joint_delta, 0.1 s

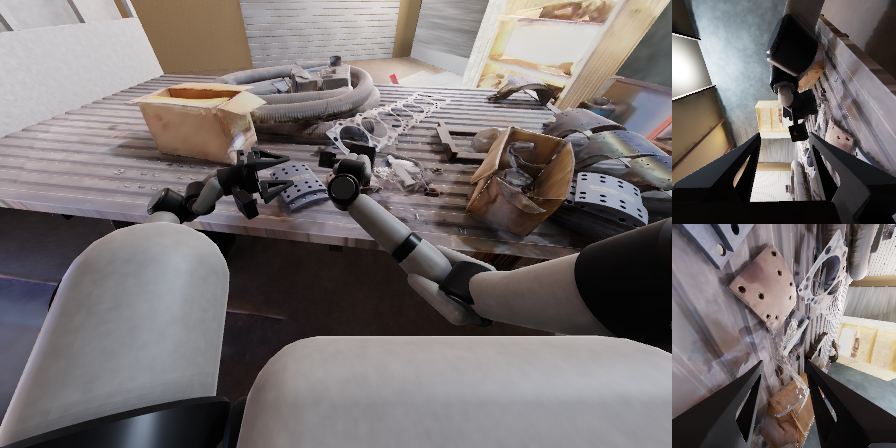R joints -20 -4 -41 -95 -105 60 -72, 652 -21 165, 76 -22 -61, 58 -18 79, 49. L joints -5 41 11 -100 -16 -75 -32, 497 168 256, 30 -95 0, 0 0 -100, 59. Torso joints 440. Base. Camera 65 61 536, 70 0 -72, 0 -100 0

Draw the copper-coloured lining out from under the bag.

R500500500500500500500501 L500500500500500500500501 B509502499
